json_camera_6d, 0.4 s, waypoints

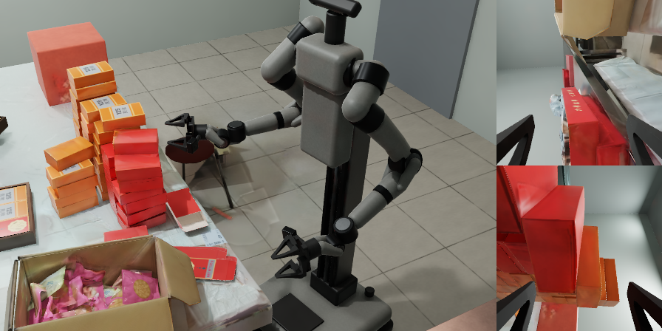R -282 -116 2025, -100 2 1, -2 -82 -57, 78. L 84 290 1639, -89 38 -25, 16 77 62, 79. Base. Camera 1369, 0 -83 -56
{"right": {"position": [-0.282, -0.116, 2.025], "rotation": [0.000, 0.573, -0.819, -0.024, -0.819, -0.573], "gripper": 0.078}, "left": {"position": [0.084, 0.290, 1.639], "rotation": [-0.428, -0.513, 0.744, 0.158, 0.768, 0.620], "gripper": 0.079}, "base": [0.000, 0.000, 0.000]}

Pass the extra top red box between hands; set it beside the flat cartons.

{"right": {"position": [-0.282, -0.085, 2.040], "rotation": [0.009, 0.564, -0.826, -0.014, -0.826, -0.564], "gripper": 0.078}, "left": {"position": [0.084, 0.289, 1.638], "rotation": [-0.429, -0.512, 0.744, 0.157, 0.769, 0.620], "gripper": 0.078}, "base": [0.000, 0.000, 0.001]}
